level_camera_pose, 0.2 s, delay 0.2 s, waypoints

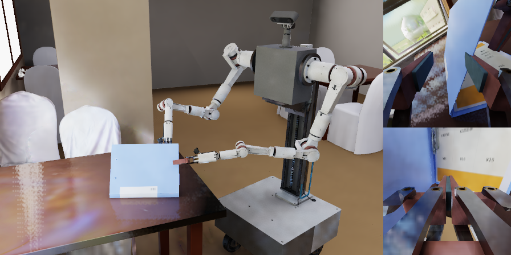R -119 751 1573, 1 77 -64, -4 64 77, 0. L -74 715 1480, -99 16 -1, 7 46 88, 48. Base. Camera 864, 0 34 94, 100 0 0
R470688643501577436496564577000 L482679620401516499507546588048 B500500500

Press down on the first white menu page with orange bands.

R467701650 L481679620401516499507546588049 B500500498
